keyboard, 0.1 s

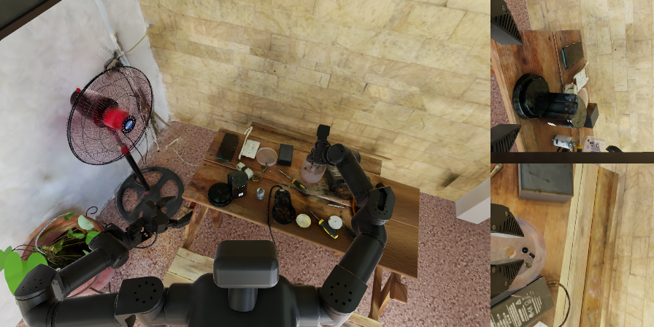R 346 1122 764, 10 89 45, 97 0 -22, 29. L -247 1105 521, 58 42 70, 77 0 -64, 99. Camera 1244, 1 83 55, 100 -1 0

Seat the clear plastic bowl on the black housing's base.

R> a4 f1 s5 q4 L> x1
